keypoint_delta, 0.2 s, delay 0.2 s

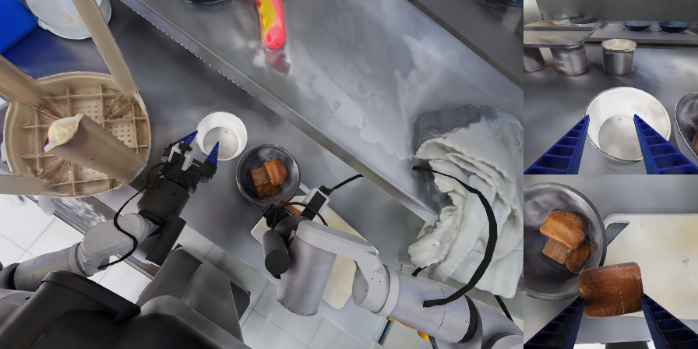R 179 645 1, 17 94 29, 79 5 -61, 69. L -27 639 200, 43 26 87, 90 0 -44, 58. Camera 760, 18 97 17, 98 -18 0

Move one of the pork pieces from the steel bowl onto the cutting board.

R533526453482505482493500517 L500500500504500498496500502
